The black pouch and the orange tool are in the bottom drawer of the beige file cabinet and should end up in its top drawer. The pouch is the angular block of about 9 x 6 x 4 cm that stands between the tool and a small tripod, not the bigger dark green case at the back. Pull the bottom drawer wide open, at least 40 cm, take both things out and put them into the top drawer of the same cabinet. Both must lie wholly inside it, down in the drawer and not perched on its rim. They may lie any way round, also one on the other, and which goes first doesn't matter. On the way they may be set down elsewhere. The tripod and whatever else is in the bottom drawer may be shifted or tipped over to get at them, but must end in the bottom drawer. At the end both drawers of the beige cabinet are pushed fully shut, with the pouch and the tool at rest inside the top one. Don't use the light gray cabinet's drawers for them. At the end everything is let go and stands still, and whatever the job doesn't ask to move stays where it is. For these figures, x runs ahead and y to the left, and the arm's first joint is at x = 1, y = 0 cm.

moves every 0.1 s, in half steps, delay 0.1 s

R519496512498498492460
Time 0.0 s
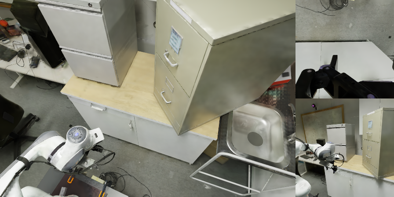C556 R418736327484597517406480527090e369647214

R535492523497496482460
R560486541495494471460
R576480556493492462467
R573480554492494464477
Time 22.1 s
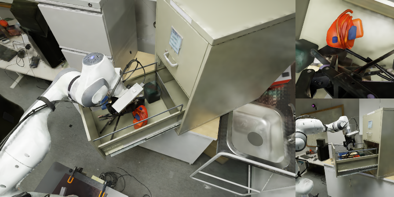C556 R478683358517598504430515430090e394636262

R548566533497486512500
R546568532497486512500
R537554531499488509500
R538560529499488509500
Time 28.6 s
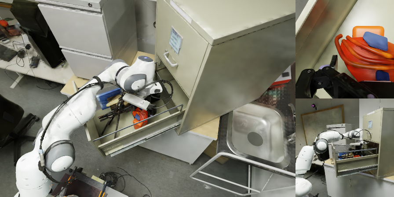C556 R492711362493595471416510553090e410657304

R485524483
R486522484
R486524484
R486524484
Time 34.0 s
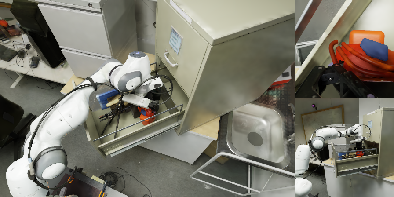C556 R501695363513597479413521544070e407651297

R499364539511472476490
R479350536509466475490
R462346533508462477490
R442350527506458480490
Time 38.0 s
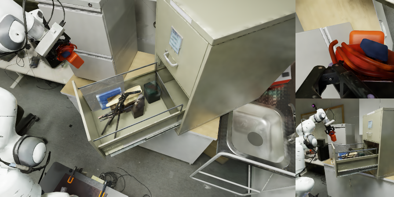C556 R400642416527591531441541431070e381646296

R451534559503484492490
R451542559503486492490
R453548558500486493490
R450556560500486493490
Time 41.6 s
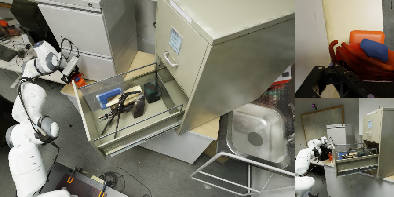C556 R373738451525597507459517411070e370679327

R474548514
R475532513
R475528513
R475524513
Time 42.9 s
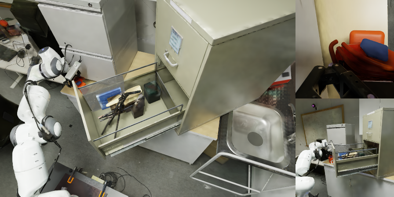C556 R371747452524597506459516410074e370684329

R475508491503500499520
R478510486501502498513
R481516485501502498505
R486526481
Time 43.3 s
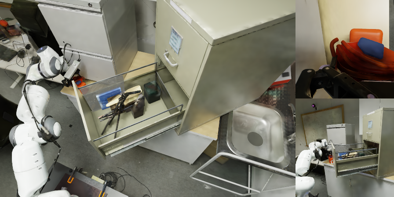C556 R368743454523597510459519411090e369682328

R493536477495502497500
R502544475492502497500
R508544479492502497500
R510534485494500498500
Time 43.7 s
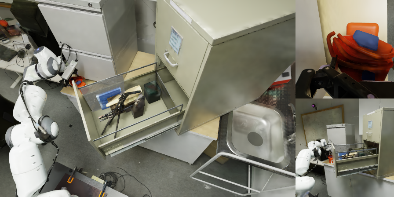C556 R367746452524597510459519411090e368680327

R506522490
R504512490
R504510490
R503508492
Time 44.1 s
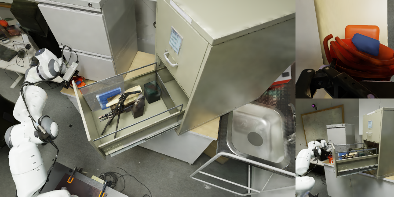C556 R367747452525596509459519411090e368679327

R503508492
R502506494
R502506494
R499504494
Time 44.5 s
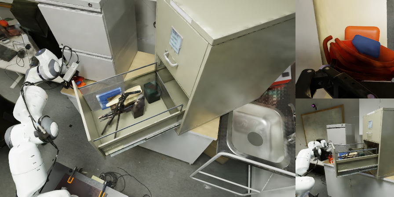C556 R368748451525596509459519411090e369679327

R498502496
R497502498
hold
R501496506
R503492514
R513470506496502502500
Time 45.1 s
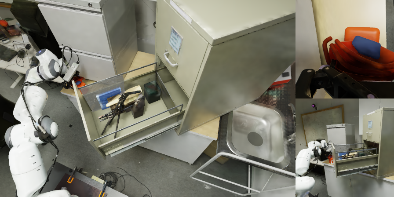C556 R368748450525597507458517411090e369679327

R523452501497502505500
R538424493500504507500
R547402485502504508500
R557376475502504511500
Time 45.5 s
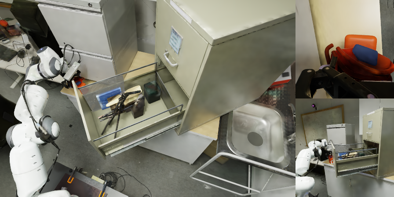C556 R373742448524597504455515412090e371677326

R561362463502504511500
R569358459504504512500
R573360456504502512500
R576364456507502512500
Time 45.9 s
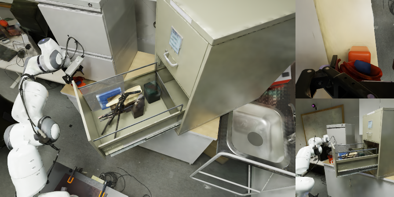C556 R384723442519598503450513414090e376669321

R577368454507502512500
R578370453508504510500
R581372452508504510500
R581372452510504511500
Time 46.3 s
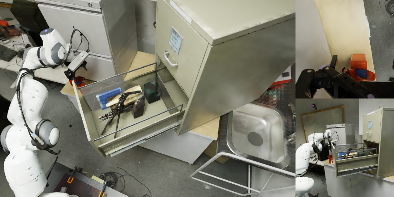C556 R398702434514599505445512417090e382660314

R582374450512502510500
R585376450512502510500
R585378445512502510500
R587384442513502509500
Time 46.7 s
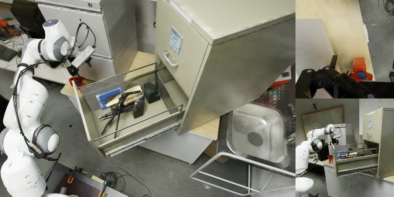C556 R409687426510599508442512420090e387654308

R589386438513504509500
R582404443512502508500
R574422448510502506500
R568436453508500505500
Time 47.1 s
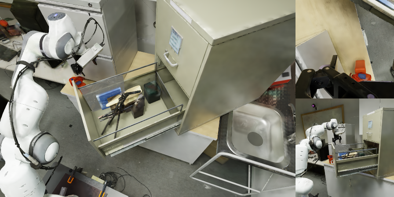C556 R423673415506599512438513423090e391650301

R547456471507498504500
R549466467507498504500
R557472463505500503500
R568472453504500505500
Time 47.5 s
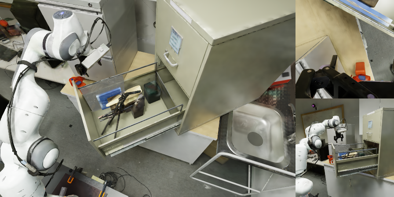C556 R432668408504599512436512424090e394647297

R555474462505498503500
R556480460507498504500
R559486457505500503500
R567490450504500505500
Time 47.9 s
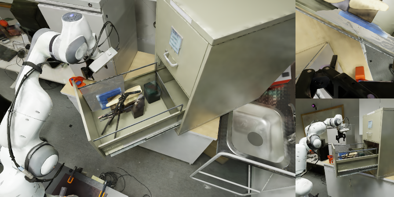C556 R441667400501599511434509425090e396646293

R554488463505498503500
R558492461505498503500
R560496458505498503500
R566500452504500505500
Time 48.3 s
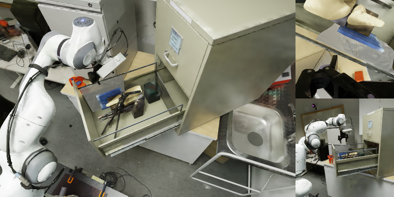C556 R448668393499599511433507426090e397644289

R554498463505500503500
R557500463505500503500
R560504462505500503500
R567508458505500503500
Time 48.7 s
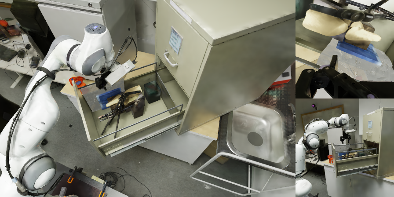C556 R458671385496599509431504428090e399643286

R557504467506498502500
R559510471506498502500
R562516473507500500500
R572522470509500501500
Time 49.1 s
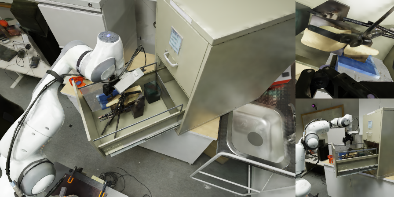C556 R465675378493599508430501429090e400643284

R561514482510500499500
R562522488510500499500
R564530493508500498500
R567538495508502498500
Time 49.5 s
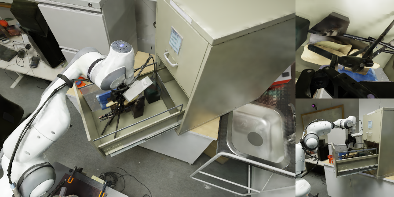C556 R473681372490599508428498431090e402643282

R572550503508502498500
R572556513508502498500
R568556520509502496500
R556540524508500495500
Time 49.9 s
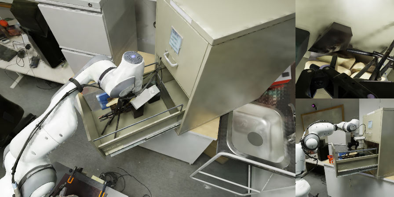C556 R481692370488599508426496433090e404643283

R550530525509500494500
R545520526509498494500
R543516525509498494500
R543514525509498494500
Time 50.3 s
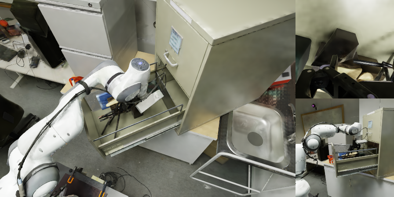C556 R484697370487599508425495434090e406644284

R542510524509498494500
R539508525507498493500
R539504525507498493500
R538504526508498491500
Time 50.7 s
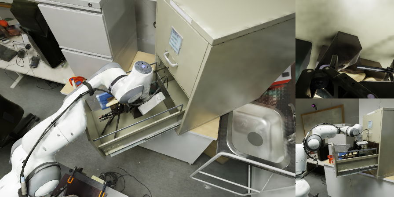C556 R485700370486599508425495434090e406645285

R539504525508498491500
R537500524510498492500
R533494523509498494500
R531490522509498494500
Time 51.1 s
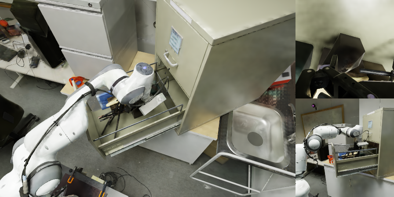C556 R486702371486599509424495435090e407645285

R528488523507496493500
R528486523508496491500
R528486523508496491500
R525488521507498493500
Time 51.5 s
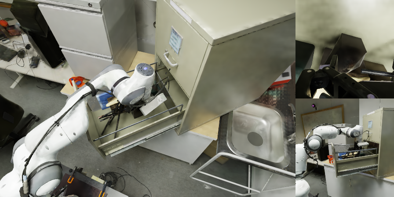C556 R488702372488599511425498434090e407645286

R519490515503498495500
R512494510
R507496507
R502500504
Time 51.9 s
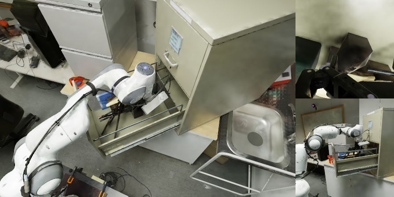C556 R490701374490599512425500434090e408646286

hold
hold
R498498496
R498498496
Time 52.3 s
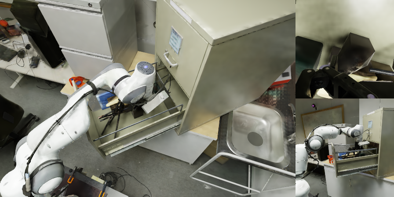C556 R490701374490599512425500434090e408646287

R498498496
R495500497
R495500497
R495500497
R495500497
R495500497
R497500498
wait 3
R491514506
R485528512502500497500
R475552524505498496500
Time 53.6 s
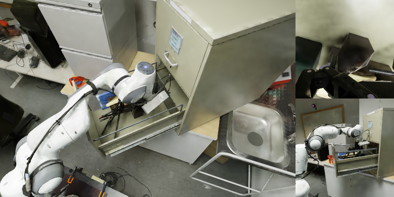C556 R489702374490599511425500433090e407646287

R468572532507498493500
R467582529507498493500
R470578521506498494500
R475562510506500494500
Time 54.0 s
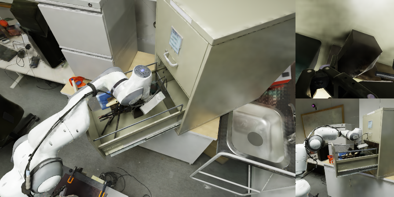C556 R486712379491599513427502432090e406646287

R483548504503500495500
R486538500503502495500
R488532500
R490526501
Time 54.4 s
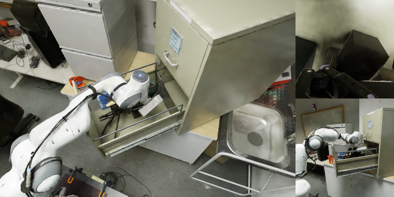C556 R485719380491599513426503432090e405645287

R492522502
R492520502
R492520502
R491522504
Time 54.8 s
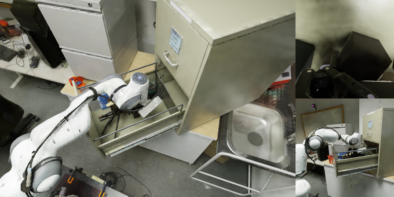C556 R485722380492599513426503432090e405645287

R492522505
R492516505
R493510503
R495506504
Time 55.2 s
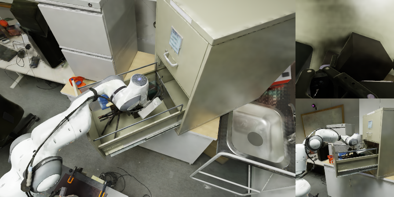C556 R484724380492599513426503432090e405645287

R495504504
R495504504505500496460
R495504504505500496460
R494502501502500497460
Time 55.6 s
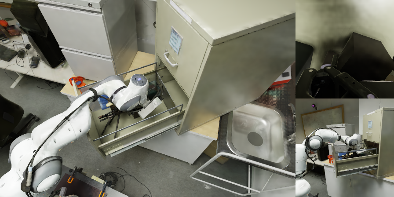C556 R484725381493599515426505433073e404645287

R494500498501500498460
R497500498501500498460
R499504497498500499460
R499504497498500499460
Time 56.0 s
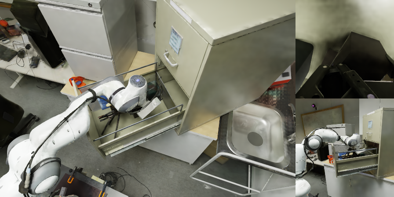C556 R484724381493598516426506433061e404644286

R501504498497500501460
R501504498
R501504498
hold
R501504498
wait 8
R508492498498500499490
R515480498498500496490
R528464497497500493490
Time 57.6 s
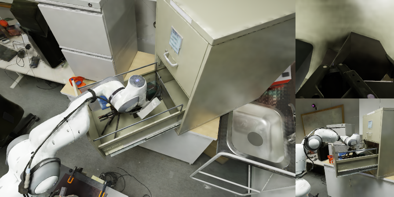C556 R484724380494599514426505432061e404644286

R540446500499500490490
R551430502500500488490
R556418502500500488490
R556408502500502488490
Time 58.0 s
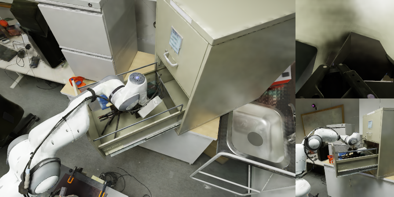C556 R488719379498599512427507432061e404645286

R557402503500502488490
R543422506502502489490
R532446509503500492490
R521466511
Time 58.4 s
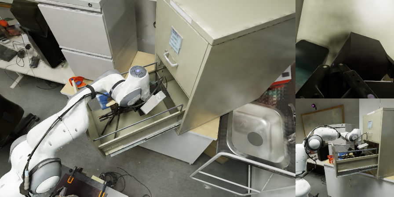C556 R493710378502599512427510432060e405645287

R515478510
R515480510
R513478509
R513478506
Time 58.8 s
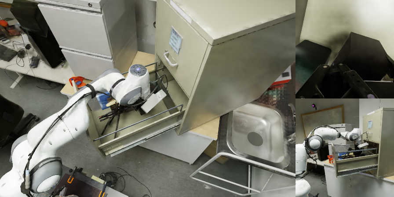C556 R494708379503599512427510432060e406646287

R508482503
R503490502
hold
R498504503
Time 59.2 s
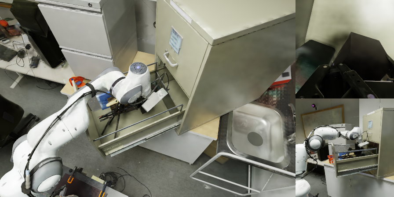C556 R495706379504599512427511433060e406646288

R496504502
R497504501
hold
hold
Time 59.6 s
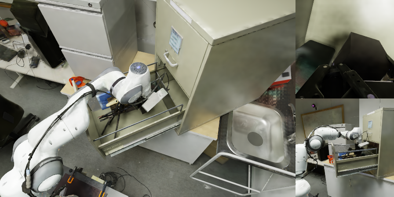C556 R495707379504599512427511433060e406646288

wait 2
R510460495501500498490
R524420492500502493490
R526378486504502490490
R524352482504504490490
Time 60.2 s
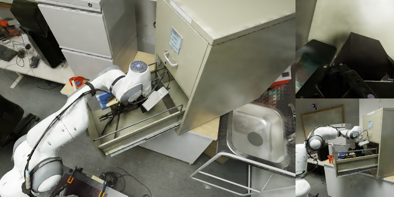C556 R497696378506599514427514433060e407646287

R504346479505506492490
R488344478508508495490
R464350482510510499490
R449354484512512503490
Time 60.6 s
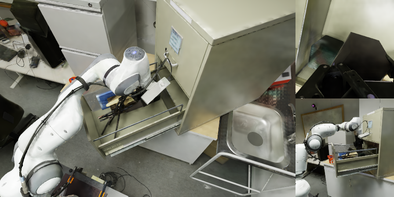C556 R495673375508598518426519435060e406645286

R428364490513516506490
R414374493513518506490
R395388501512520508490
R379400511512520508490
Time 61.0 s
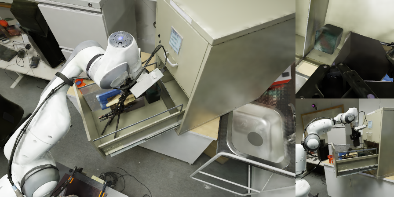C556 R483654374507597525422521441060e404643283

R383422515509520508490
R394440518506518506490
R407454516504518505490
R437472509502516501490
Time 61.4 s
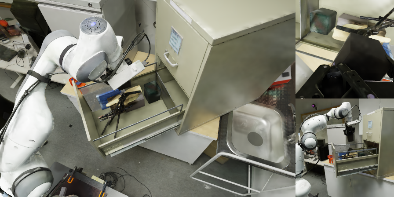C556 R467644377504596529418520446060e400641280

R439476511500518500490
R435478513500520500490
R423476517500520500490
R439480511499518497490
